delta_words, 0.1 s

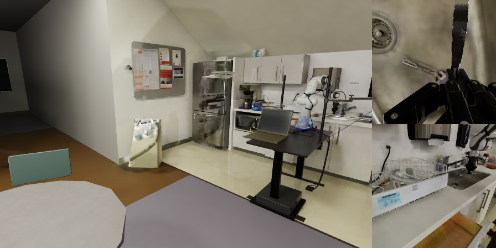R 2136 522 2933, 0 100 4, -87 2 -49, 12. Camera 587, 0 23 97, 100 0 0

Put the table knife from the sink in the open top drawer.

R left 101 up 16 away 26 tipnear 2 close 12
